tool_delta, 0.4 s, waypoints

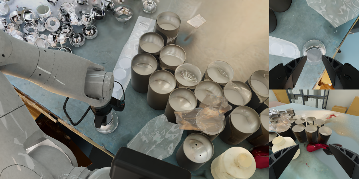R 487 743 89, 0 58 81, 100 -1 1, 89. L -112 921 336, 0 100 0, -12 0 -99, 53. Camera 989, 0 90 44, 100 0 0

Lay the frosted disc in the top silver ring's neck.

L501500505500500500495
